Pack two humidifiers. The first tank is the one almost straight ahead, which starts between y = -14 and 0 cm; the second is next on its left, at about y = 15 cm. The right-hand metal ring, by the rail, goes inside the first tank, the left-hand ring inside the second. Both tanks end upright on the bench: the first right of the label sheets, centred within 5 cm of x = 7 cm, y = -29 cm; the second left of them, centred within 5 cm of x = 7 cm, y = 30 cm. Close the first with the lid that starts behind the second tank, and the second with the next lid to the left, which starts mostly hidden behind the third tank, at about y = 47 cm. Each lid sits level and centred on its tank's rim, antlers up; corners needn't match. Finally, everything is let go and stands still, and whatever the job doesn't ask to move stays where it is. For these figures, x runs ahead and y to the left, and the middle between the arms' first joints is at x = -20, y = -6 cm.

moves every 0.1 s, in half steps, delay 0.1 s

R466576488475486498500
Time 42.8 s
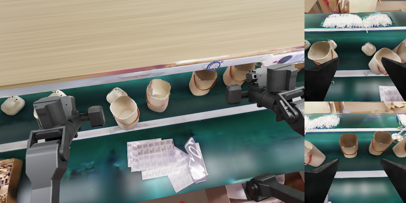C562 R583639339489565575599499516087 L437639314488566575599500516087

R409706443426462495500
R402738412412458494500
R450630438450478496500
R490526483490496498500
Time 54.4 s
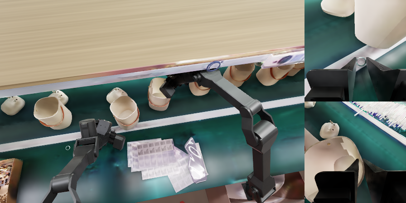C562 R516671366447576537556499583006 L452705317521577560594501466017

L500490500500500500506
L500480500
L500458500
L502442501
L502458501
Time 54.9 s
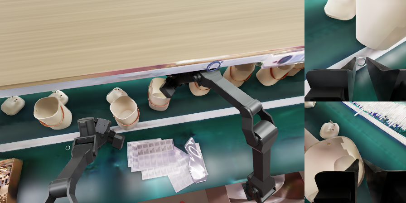C562 R516671366447576537556499583006 L452700317520578560594501467017

L501482503
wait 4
R497498501502498501495
R494496500509494504495
R487490499518490508495
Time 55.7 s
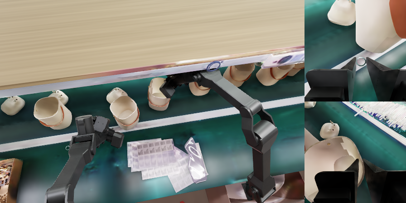C562 R515670366446576537556499583006 L452697317521577560594501467017

R486486498526484511495
R485480494531482513495
R488480488535482515495
R492480484536482513495
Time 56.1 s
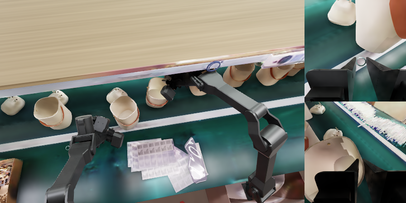C562 R513668365436564543547487587006 L452697317521577560594501467017

R495482481532484511495
R497484481527488509495
R498490488517492505495
R500498496506496500495
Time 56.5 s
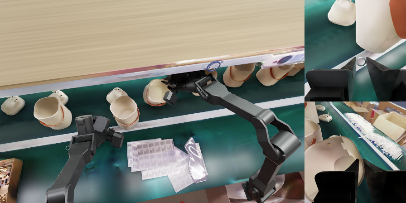C562 R512664362427549548540473588006 L452697317521577560594501467017

hold
hold
hold
hold
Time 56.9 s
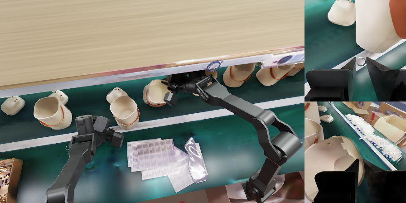C562 R511664361426548548538472588006 L452697317521577560594501466017

R500498494505500498495
R497496477521496491495
R491496453537490483495
R493496432554488475495
R501496418562488471495
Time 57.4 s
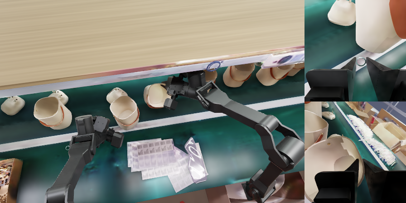C562 R511663355428545552531454583006 L452697317521577560594501467017

R512496410565488469495
R519498413562492470495
R524498421555494473495
R524502436543496479495
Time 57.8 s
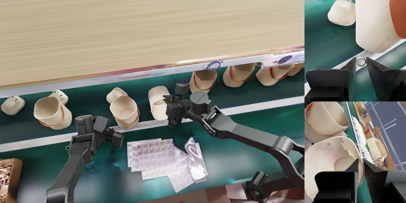C562 R513662337430534563511418556006 L452697317521577560594501466017

R518502462527498487495
R508500486511500494495
hold
hold
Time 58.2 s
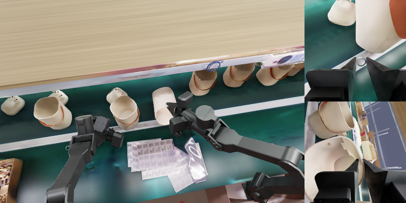C562 R516662331431528567503409542006 L452697317521577560594501466017

hold
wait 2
L501498498501498498500
L506496492500494496500
L513490484499486493500
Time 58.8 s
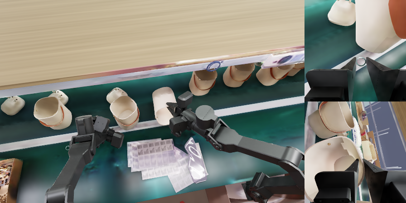C562 R516662331431528567503409542006 L452696316521577560594501467017

L520484478498480488500
L522482472498474484500
L525482467500470480500
L527482461501468477500
